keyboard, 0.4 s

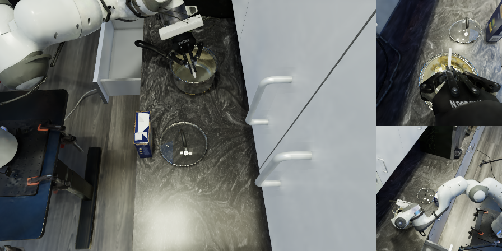R 13 779 625, 32 78 -54, -94 23 -24, 10. Camera 880, 0 89 46, 100 0 0

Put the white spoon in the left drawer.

> w1 x9
